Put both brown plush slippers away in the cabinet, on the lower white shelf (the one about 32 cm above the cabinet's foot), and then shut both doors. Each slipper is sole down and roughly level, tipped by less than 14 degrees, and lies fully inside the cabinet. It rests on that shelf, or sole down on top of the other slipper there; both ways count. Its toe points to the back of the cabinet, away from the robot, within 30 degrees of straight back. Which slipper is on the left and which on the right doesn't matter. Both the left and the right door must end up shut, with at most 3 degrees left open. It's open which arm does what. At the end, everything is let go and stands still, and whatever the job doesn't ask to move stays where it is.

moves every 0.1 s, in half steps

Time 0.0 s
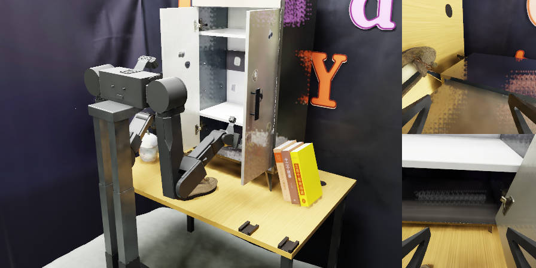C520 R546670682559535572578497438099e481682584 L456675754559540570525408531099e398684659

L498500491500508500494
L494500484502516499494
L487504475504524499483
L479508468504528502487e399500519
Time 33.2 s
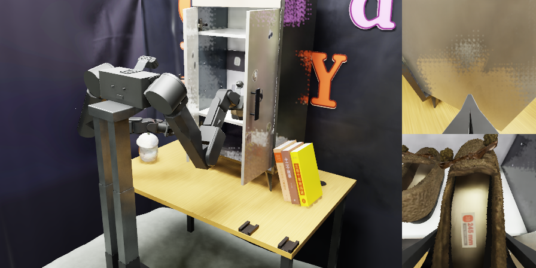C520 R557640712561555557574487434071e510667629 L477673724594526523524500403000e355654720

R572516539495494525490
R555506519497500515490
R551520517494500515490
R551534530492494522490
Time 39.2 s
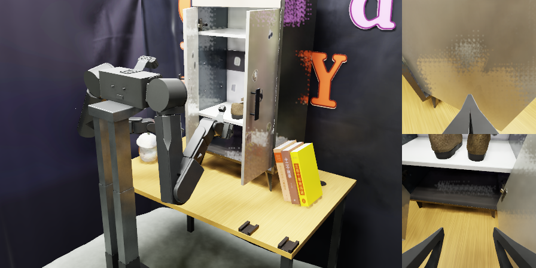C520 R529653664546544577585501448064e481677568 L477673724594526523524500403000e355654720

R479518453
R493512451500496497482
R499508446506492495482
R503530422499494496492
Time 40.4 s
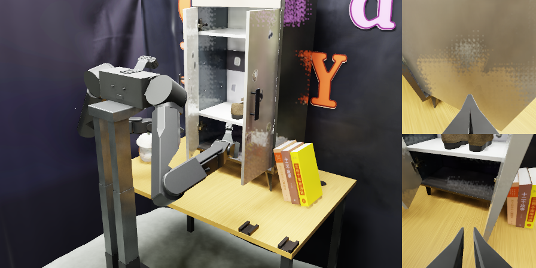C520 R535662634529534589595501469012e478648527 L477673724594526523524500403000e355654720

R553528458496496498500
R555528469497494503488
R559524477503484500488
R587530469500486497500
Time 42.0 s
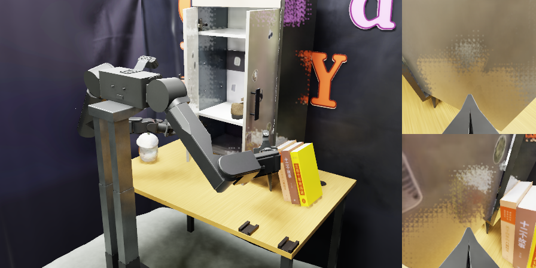C520 R566671647496525597600499505000e521643545 L477673724594526523524500403000e355654720

R469516528
R460510531500498503500
R460506531501500502500 L510500497
R456506529 L520502493
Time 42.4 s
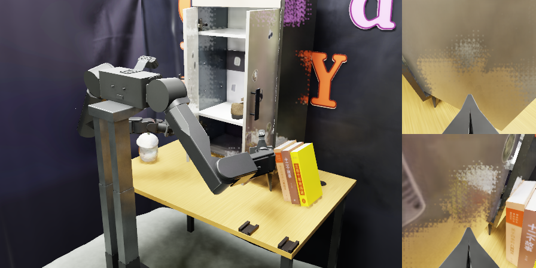C520 R563672651497526596600499503000e519646546 L477673724594526524524501403000e356655720

R456508532501502502500 L531500490500498500500
R459508535501506502500 L537502485
R447506542503506503500 L537502479
R446502548503508503500 L534504487499498498500
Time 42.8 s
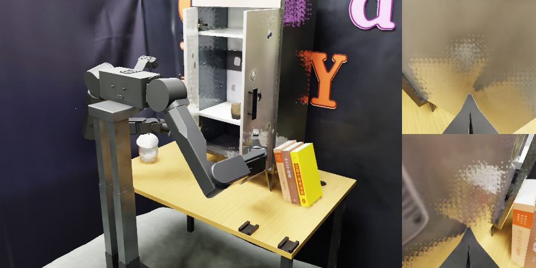C520 R558673656505527596600500494000e514652548 L482672723593526525526501403000e361658720

R439498558504510502500 L535504489499494498500
R439498567504510499500 L540506485497494500500
R438498578506510501500 L548504483497496500500
R440498584504512502500 L552504488497494500500
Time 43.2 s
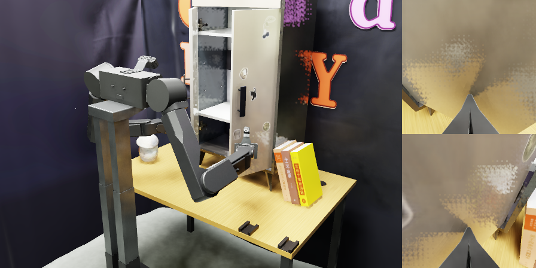C520 R552674666518528594598499481000e506662554 L489672722592526530531501405000e369662718

R453494565504504502500 L538504489
R460490567506504501500 L543504493499496498500
R473494574502514499500 L551504496500492500500
R470490567507508502500 L546502493497494500500
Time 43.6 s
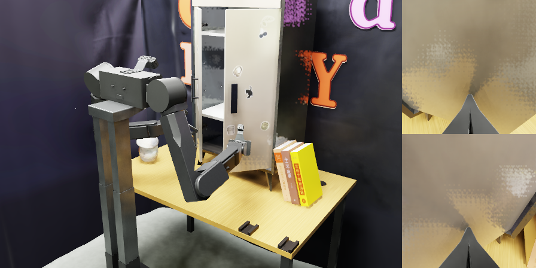C520 R548674677528528592596500471000e500670564 L496672723590526535536501407000e378666716

R471488574507506502500 L553502498496494498500
R486492577502512499500 L560502507499490498500
R481488568506506501500 L551504505500492500500
R487488571506508501500 L555504509498492501500
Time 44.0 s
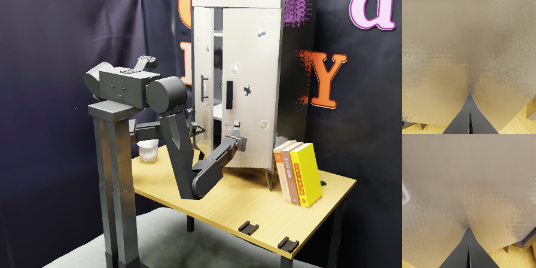C520 R547674686534527590593501464000e497675574 L504672724588525539540500409000e387668714

R502496574502516499500 L557506518498490501500
R491494567505508503500 L549506511500492500500
R498496567504506502500 L544506515500492500500
R509502558500510500500 L538506520498492501500
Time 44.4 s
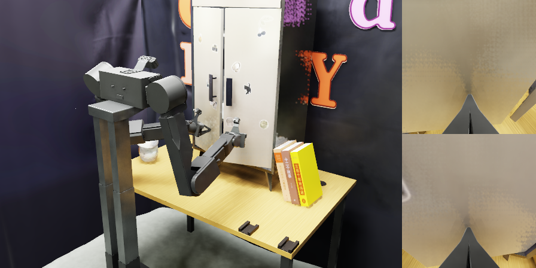C520 R550672695544526586589499455000e496678586 L512673728586526544546501411000e396668714

R506504563501510502500 L544504521498492501500
R497500547 L533498511
R496502539500500503500 L525500511499496498500
R503502534498504501500 L522500513499494498500
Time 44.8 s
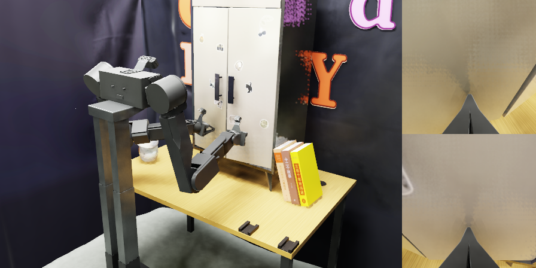C520 R553673702550526583586500448000e495679595 L517673732584526548550501413000e402667714

R501498538 L523500512
R495498538503502500500 L524496506
R496500532 L519496507499496498500
R494502531500500500500 L516500507
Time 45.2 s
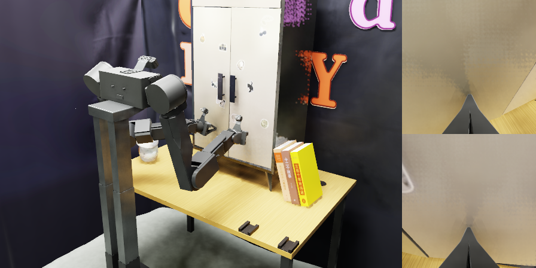C520 R555673705552526581584501446000e495679599 L519673734582526550552502414000e405667714

R497498531499502498500 L520498502
R497496531 L519496505499498498500
R492496530 L515496506
R491498523 L512498498
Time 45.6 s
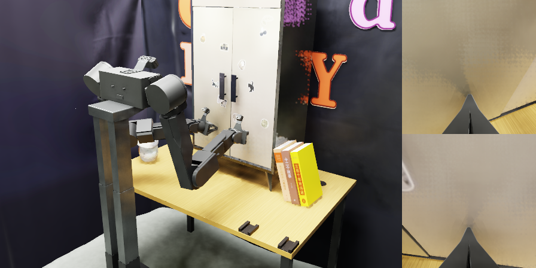C520 R556673707554526580583500444000e496679601 L521673736582526552553502415000e407666714

R491498523 L510498497
R491498523 L512498495
R491498523 L510498497
R491498523 L512498495
R491496523 L510498497
R491498523 L510498497
R491498523 L510498497
R479490510500498500514 L500492484496498498514
R469484497500498500507 L488486471496498498507
R455470478503498497519 L473472452499500498519
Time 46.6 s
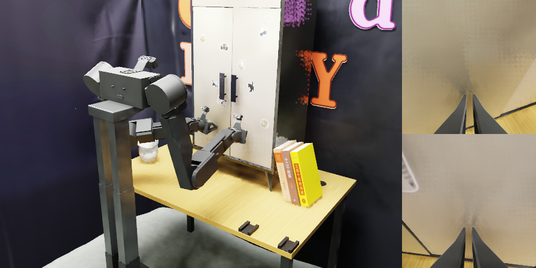C520 R554671705554527580583500444010e495680600 L520670735580526554555502417010e406667714

R447462461503498497513 L460470437497504497513
R456468466502498499509 L465480443497506497509
R464450460503498497531 L453472450499504498530
R467436444503500497530 L441456448500502500530
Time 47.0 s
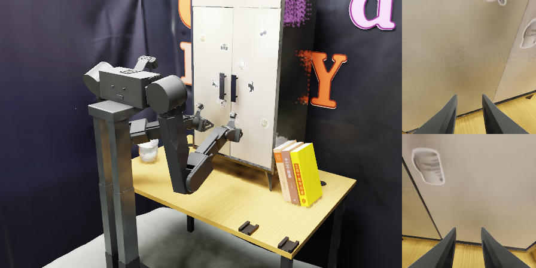C520 R546666697553528580583501445039e489681593 L511664727580526554555502417039e401668712

R467422429506500495540 L432442437499504498540
R468424425503500495534 L435440435497506497533
R483448454503500495521 L463462455496506495521
R493468485505500493507 L487490475497504497506
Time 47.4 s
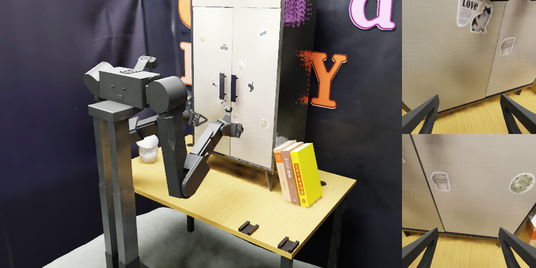C520 R541656686553526580583500445079e486681585 L502653719582524552554501416079e396669713

R498492501 L497510487
L498514488
L498512488
L497512490
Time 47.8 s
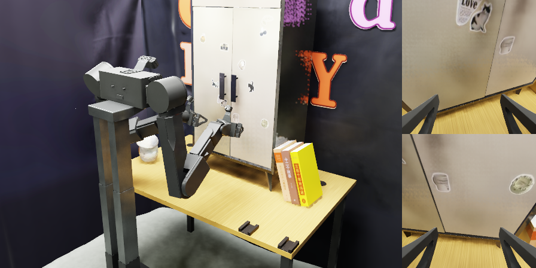C520 R541655686553526580583500445080e486681585 L501654719582525552554501416079e396669713

L499508493
L500504497
hold
hold
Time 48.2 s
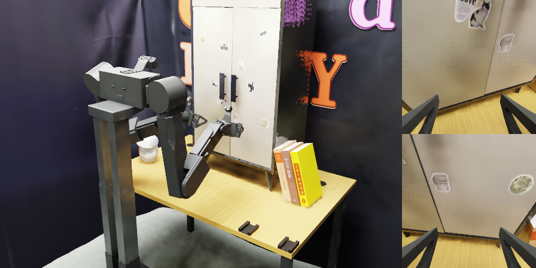C520 R541655686554526580583500444080e486681585 L501655718582526552553501415079e396669712

hold
hold
hold
hold
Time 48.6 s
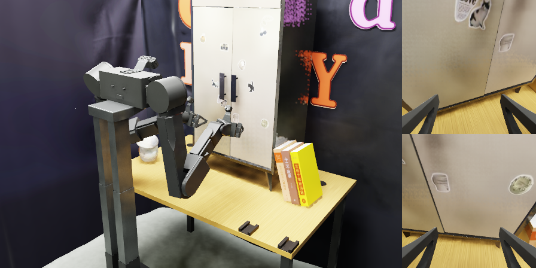C520 R541655686554526580583500444080e486681585 L501655718582526552553501415079e396669712

hold
hold
hold
hold
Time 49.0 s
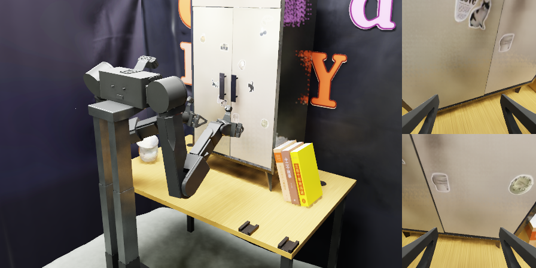C520 R541655686554526580583500444080e486681585 L501655718582526552553501415079e396669712

hold
hold
hold
hold
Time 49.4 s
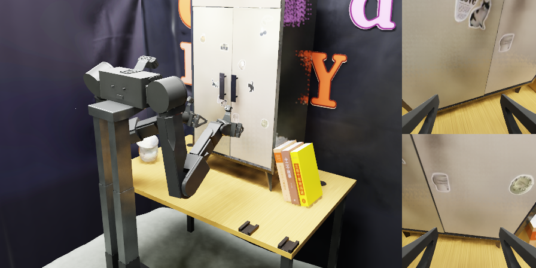C520 R541655686554526580583500444080e486681585 L501655718582526552553501415079e396669712

done
